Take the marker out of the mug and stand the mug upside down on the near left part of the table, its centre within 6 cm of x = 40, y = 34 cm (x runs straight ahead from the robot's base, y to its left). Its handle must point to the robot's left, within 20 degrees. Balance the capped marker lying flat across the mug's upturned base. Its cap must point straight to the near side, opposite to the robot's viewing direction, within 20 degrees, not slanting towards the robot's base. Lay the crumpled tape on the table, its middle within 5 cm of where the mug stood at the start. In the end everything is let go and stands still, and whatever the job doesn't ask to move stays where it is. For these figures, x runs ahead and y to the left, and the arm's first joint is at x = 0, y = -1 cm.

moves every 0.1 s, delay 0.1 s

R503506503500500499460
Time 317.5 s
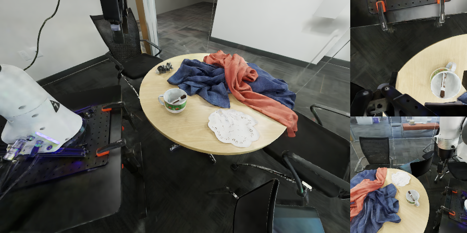C551 R464532337488599488485510598088e363434306

R505511505500500499460
R513527514501501497460
R520541521502503495468
R526557530503505492478
R529568536504506491488
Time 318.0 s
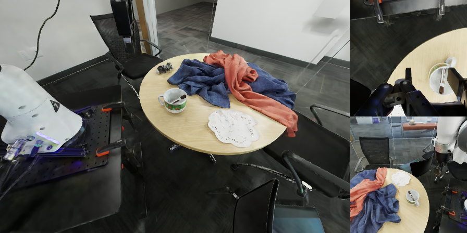C551 R470541341494599490486509599044e370433308

R531573539505508489500
R532575541506509489500
R533576540506509488500
R534576538505509488500
R535576534503509488500
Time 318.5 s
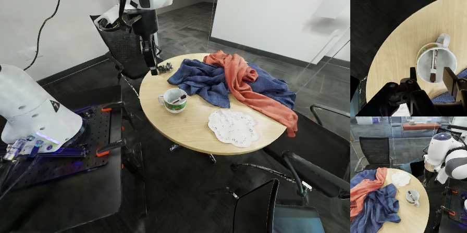C551 R482570356513599496496504600042e396431317

R535577533504508489500
R532569530504507491500
R532563528505507493500e592535521
R529553520504506495500e573533521
R524544515502505497500
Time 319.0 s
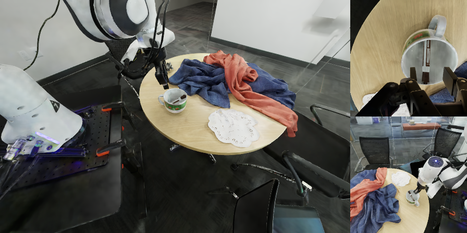C551 R490591363523597498503501600042e422437323

R518530511501503498500
R514518509
R511508506
R509503504
R507500503
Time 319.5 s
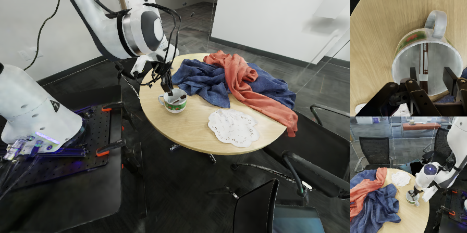C551 R493598365523597498504501600042e432443327

R506499502
R505499502
R505499502
R505500502
R503500502
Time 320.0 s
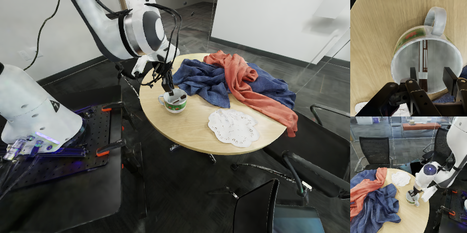C551 R494598365524597498505500600042e433443328

R502501501
hold
hold
hold
hold
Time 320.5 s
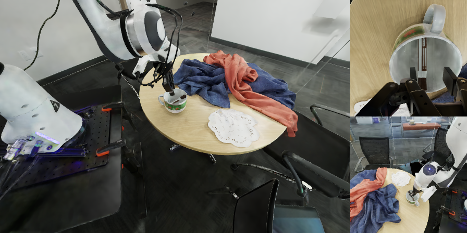C551 R494598365524597499505500600042e434444328

hold
R504505499
R508511499500501500500
R512525498500503501500
R514536499500504501500
R512539501
R511538502
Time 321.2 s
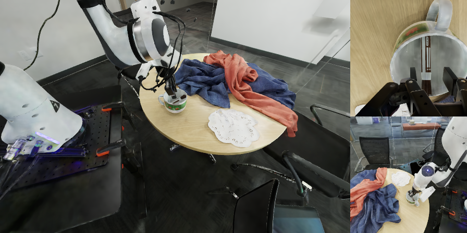C551 R497605364524597498508500600042e438448331

R509529503
R507520503
R506510503
R504504503
R503501503
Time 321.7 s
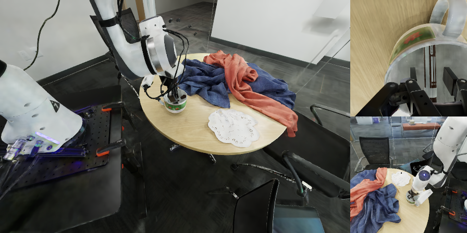C551 R499613364523597497508501600042e444454336

R502499502
R501499501501500500460
R500500501501500500460
R500500501501500500461
R500500500500500500471
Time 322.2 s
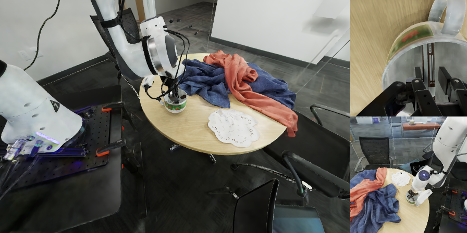C551 R500613365523597498508500600017e444454336

R500500500500500500481
R500500500500500500485
R500500500500500500485
R500493500500500500485
R500485500
R500463500500497501490
R500442500500493502490
R496436494498486504490
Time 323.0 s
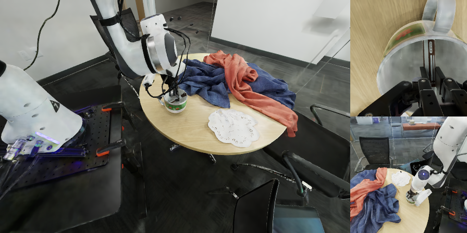C551 R501608368523597501507497600015e442452332

R491445486497485505490
R484452482496480507490
R481467483496482507490
R467477488495474510490
R454485491493466512490
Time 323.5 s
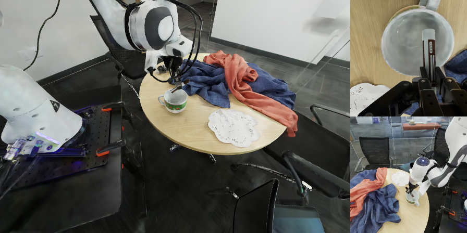C551 R500592369516599505481498598015e434442319

R443494494491456515490
R438499495489450516490
R438504495487446516490
R440507495486445516490
R443510496484445514490
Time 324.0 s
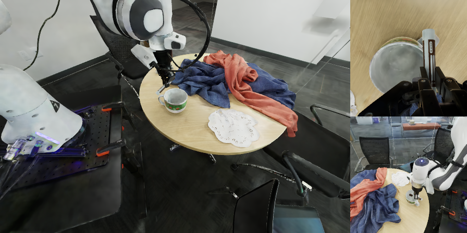C551 R482593370499600497432502574015e432441317

R446514497483445513490
R450522498482444511490
R453527499481444509490
R459537500480444506490e525524536
R466545500479445504490e529532545
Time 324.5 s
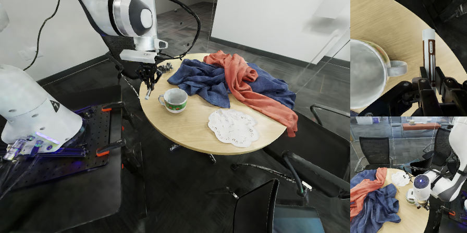C551 R463601372500597474401503513015e436445324

R477552498481452502490
R486556498483460501490
R496549497489475501490
R501541497493487501490
R504528496496495501490
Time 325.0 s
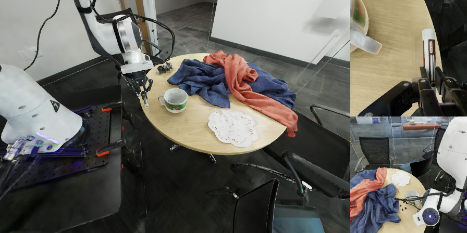C551 R455621372515591461406500465015e446457338

R506517496497498500490
R505507497497499499490
R503501498497499499490
R502498498497499499490
R501497497497499499490
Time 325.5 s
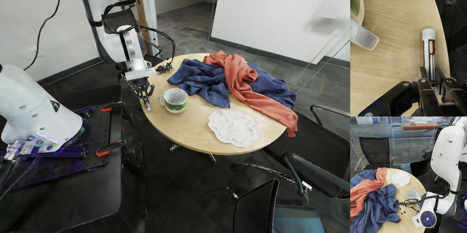C551 R456624372514591461406500465015e449462340

R501497496497499499521
R500497496497499499521
R500498497498499499521
R499498498499499499512
R500498499
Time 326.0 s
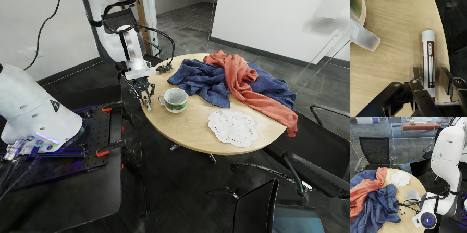C551 R456624371516590459407500464036e449462341

hold
hold
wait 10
R498499499
hold
hold
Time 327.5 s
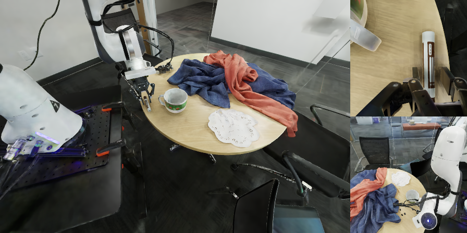C551 R456624371516590459407500463036e449461340

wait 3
R500494502500501501500
R499487503501502501500
R499479504504515502500
R498472503507528503500
R501469502511541503508
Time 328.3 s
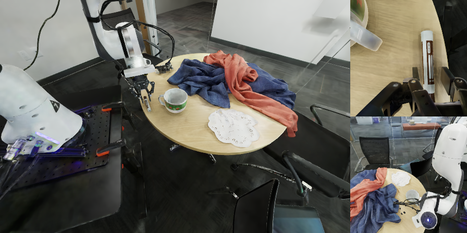C551 R456620372512591460404501473036e447458337

R504469502514548503508
R507472500516552501506
R508475500516554499500
R508478500516555496500
R508479501515555494500
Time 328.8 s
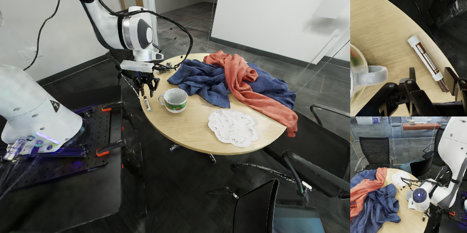C551 R460610373492597477407501536044e443450326

R509479501513555492500
R511479501512555490500
R515479500510555488500
R518479498509555487500
R521479496507555486500
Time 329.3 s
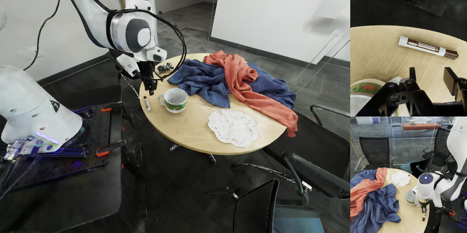C551 R464604372495600497452500588044e436444322

R523479496505555485500e463483521
R524484498503549485500e471488525
R524489500501542486500
R518497502501532489500
R515504502501524492500
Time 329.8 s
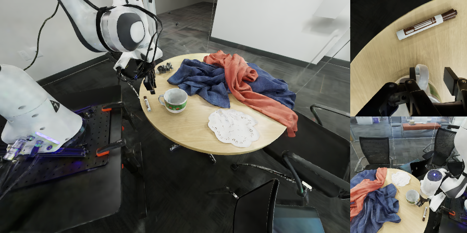C551 R471600370511599497511501599044e427440327

R513508502501515495500
R513510503501509497500
R512510504501505499500
R510509505
R510508505
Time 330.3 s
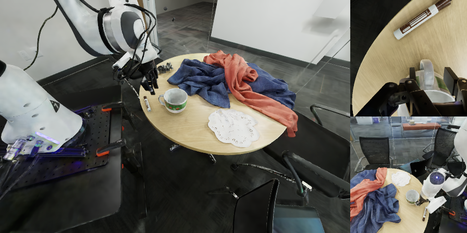C551 R472601369514599496524501597044e427440330

R509507505
R509507505
R509507505
R508506505
R505505504
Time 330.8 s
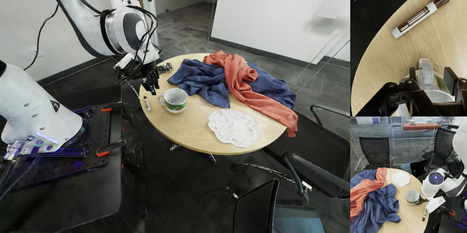C551 R474602370514599496525500597044e428441331

R502503502
hold
hold
R500498499
R500498499
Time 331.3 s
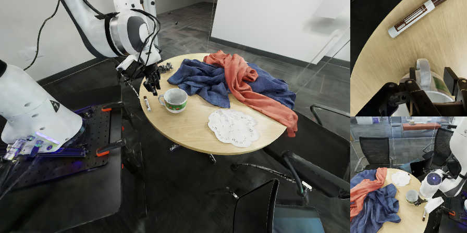C551 R474603371514599497524500597044e429442332

R500498499
R500498499
R500498500
R500498500
R500498500
R500498500
R500498499
R500498499
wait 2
R498500499
R498500499
R498500499
R498500499
R499507498
R501514498499499500500
R503527498
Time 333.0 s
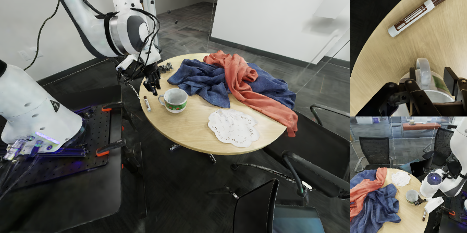C551 R474603370515599496524500597044e430443334

R505540499500498500500
R507544502
R509545503
R509537505
R509528506
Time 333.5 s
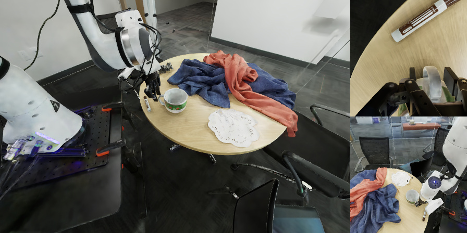C551 R474613368515599496523500597044e435449340

R508519506
R507513505
R506510504
R505508503
R505508503500499500460
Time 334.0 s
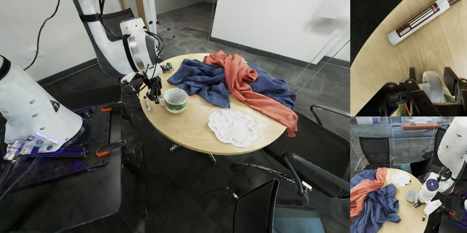C551 R475616369515599496523500597042e437453344

R504508503500499500460
R504508503500499500460
R502506503500500500470
R501504502500500500480
R501503500500500500482
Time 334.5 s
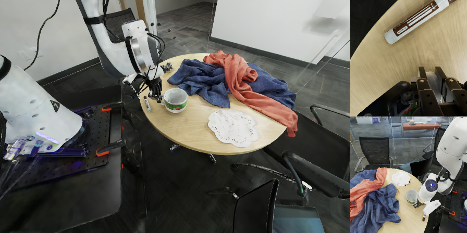C551 R476617369515599496523500597018e438454346

R501502500500500500482
R501502500500500500482
R501502500
R501502500
R503495500
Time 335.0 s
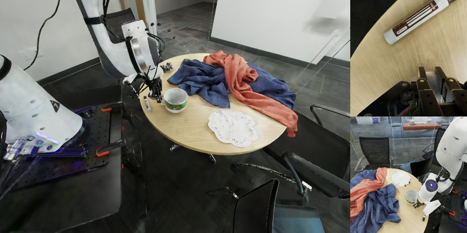C551 R476617370515599496523500597018e438453344

R506488499
R511473498
R516457496
R518442492
R517432487
R507432490498495501490
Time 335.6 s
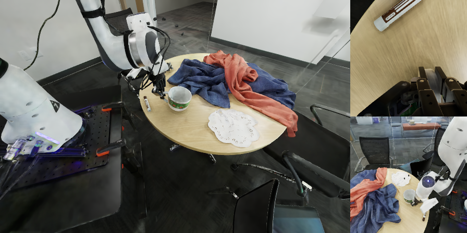C551 R484607373515599499524497597018e436448335

R496436495497493502490
R486450499497483507490
R483464497497482507490
R483472497497474511490
R484477497497467514490
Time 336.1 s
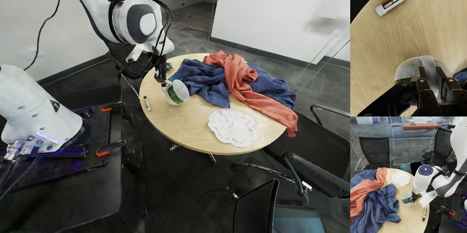C551 R482594377507600501505498600018e429440326

R484479499496460517490
R487479503495457518490
R488480506494456518490
R489482509493456519490
R488485511492456520490
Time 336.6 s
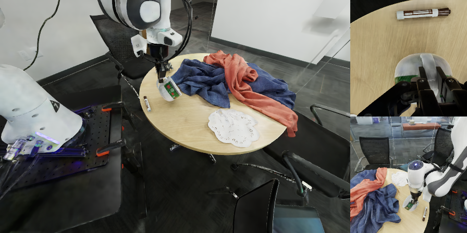C551 R478590378491599493460503591018e430441324

R488486512490456520490
R489487511488455519490
R490487511485455516490
R490487512484455515490
R490486512482455513490
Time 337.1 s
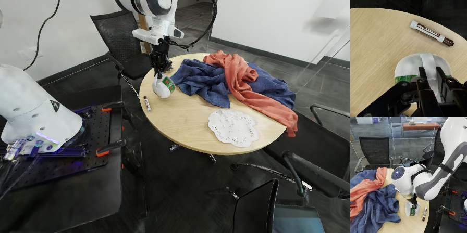C551 R474589383483593466415503553018e438447330

R490485512481455512490
R491484512480455510490
R491483512479456508490
R491484512478456506490e492512537
R491484512478456504490
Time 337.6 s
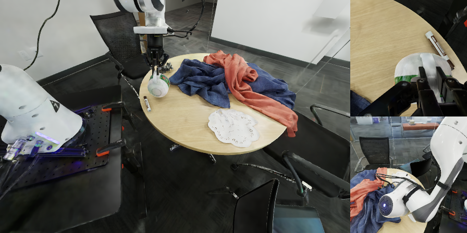C551 R471589389503581441400504499018e440455343

R492487510479460502490
R495489506480464500490
R499491500483472500490
R503491496485478500490
R505490493489485501490
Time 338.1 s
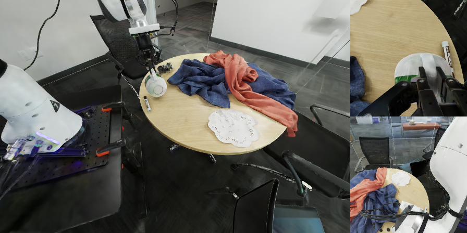C551 R468590394529570435407504463018e438459352

R504491491491490501490
R503491490493494502490
R501492490494496502490
R500492490494497503490
R500492490495497503490
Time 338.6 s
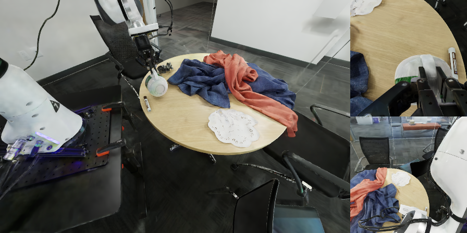C551 R469590394534568435410503456018e437460354

R499492490495497502490
R498492491495498502490
R498492493496499501490
R498492495
R499492498
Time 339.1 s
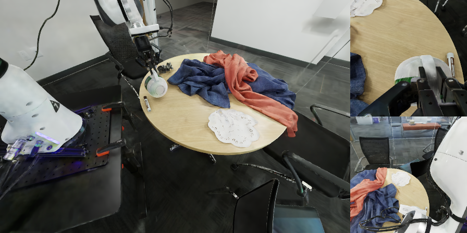C551 R469590392534566433411499454018e437460354

R499493500
R499493500
R499494501
R499495501
R498496500
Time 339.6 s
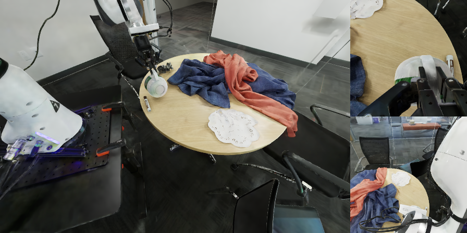C551 R470588392535565432411500454018e437459354

R498498499
R498499499
R498500499
R499501499
hold
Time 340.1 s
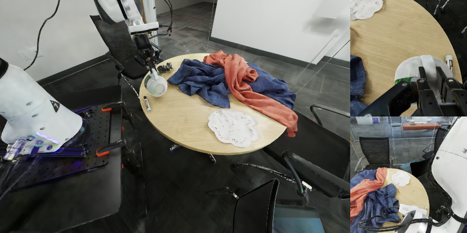C551 R469588392534565432411500455018e436459354

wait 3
R500503500
R500506500
R500509500
R500511501
R501514501
R501516502
R502518502
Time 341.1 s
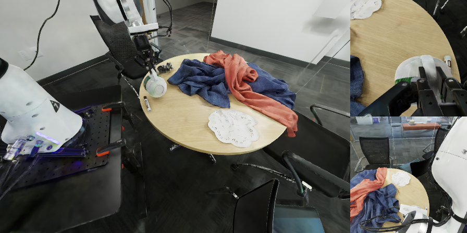C551 R468589391534565432411498454018e437459354

R503519503
R504520504
R505520505
R505523506
R505526506
R505528506
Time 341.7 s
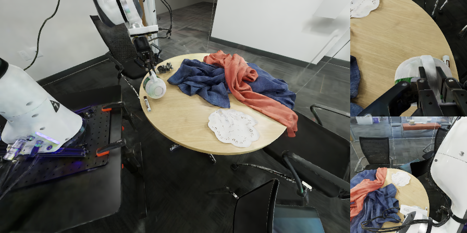C551 R468590391534564431411498454018e437460355

R505531506
R500500500500500500490
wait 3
R499503502498500499490
R498506503497500498490
R495509510491500495490
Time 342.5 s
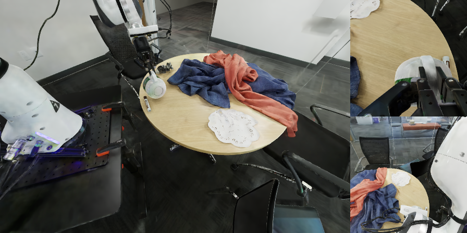C551 R468589390534562430411497454018e436462358

R492514518485500491490
R489517530482500488490
R487521539481501487490
R487524543485501488490
R488526543490502490490
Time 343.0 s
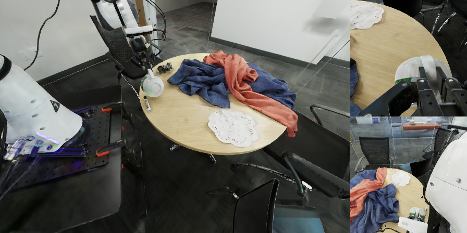C551 R461590399542543420412496452018e432473370

R490527541494503492490
R490530541497503493490
R489534540499503495490
R488537540501503497490
R487542540507503501490
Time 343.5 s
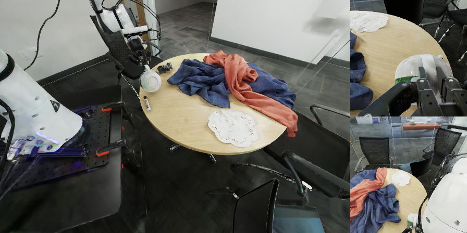C551 R455592413544538418412499452018e427486380

R487546540512503505490
R489548535520503510490
R489551533527502514490
R491551529531503516490
R493547523533503517490
